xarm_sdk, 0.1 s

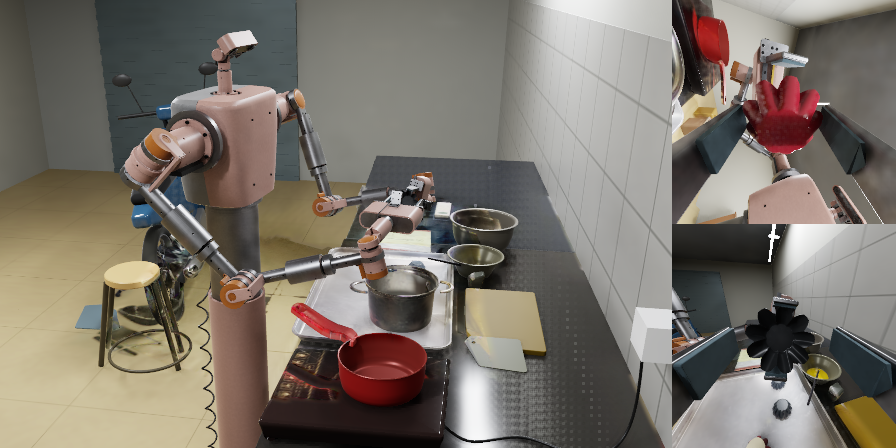R 526 22 303, 5 100 4, 100 -5 -1, 78. L 524 53 295, 0 -96 28, 16 27 95, 63. Camera 944 -1677 874, -32 88 -34, 94 34 0
right.set_servo_cartesian([525.6, 21.7, 302.6, -7.4, -87.5, -85.3])
right.set_gripper_position(850)
left.set_servo_cartesian([523.8, 52.6, 294.8, 73.8, 9.1, -2.4])
left.set_gripper_position(691)

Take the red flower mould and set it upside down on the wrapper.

right.set_servo_cartesian([530.1, -4.5, 312.5, 3.0, -87.4, -95.9])
right.set_gripper_position(847)
left.set_servo_cartesian([523.8, 52.6, 294.8, 73.9, 9.1, -2.4])
left.set_gripper_position(662)
